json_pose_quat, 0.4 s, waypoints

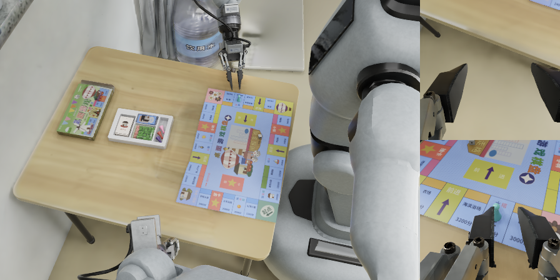R 301 -197 47, -28 79 -55, 94 33 0, 23. L 391 370 143, 17 -47 -87, -94 -34 0, 61. Camera 198 638 1101, 11 -50 -86, -98 -21 -1
{"right": {"position": [0.301, -0.197, 0.047], "rotation": [0.386, -0.511, -0.718, -0.273], "gripper": 0.023}, "left": {"position": [0.391, 0.370, 0.143], "rotation": [0.146, 0.790, -0.556, 0.212], "gripper": 0.061}}

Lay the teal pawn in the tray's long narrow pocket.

{"right": {"position": [0.294, -0.207, 0.041], "rotation": [0.405, -0.515, -0.695, -0.298], "gripper": 0.024}, "left": {"rotation": [0.147, 0.790, -0.556, 0.212]}}
